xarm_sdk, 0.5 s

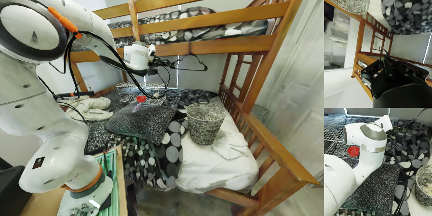R 625 357 549, 96 1 -29, -6 98 -18, 7. Camera 235 -351 620, 33 81 -48, 91 -40 -5
arm.set_servo_cartesian([624.9, 356.8, 548.9, -148.6, 70.1, -146.5])
arm.set_gripper_position(63)

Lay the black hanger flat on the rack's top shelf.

arm.set_servo_cartesian([610.7, 356.4, 572.8, -154.4, 65.7, -152.7])
arm.set_gripper_position(4)
